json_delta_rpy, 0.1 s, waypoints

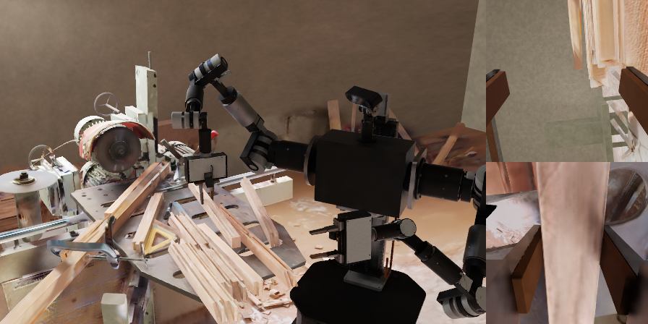R 508 -431 52, -1 0 -100, 76 -65 -1, 28. L 701 48 96, 72 -70 -2, 6 9 -99, 65. Base. Head -35 31. Camera 1922 491 808, -82 -45 -34, -48 88 0

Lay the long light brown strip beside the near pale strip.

{"right": {"position": {"x": 0.0, "y": 0.0, "z": 3.8}, "grip": 0.16}, "left": {"position": {"x": 0.5, "y": -0.8, "z": -0.8}, "rotation": {"roll": -0.3, "pitch": 0.2, "yaw": 0.2}, "grip": 0.87}, "head": {"pan": 0.2, "tilt": 0.0}}
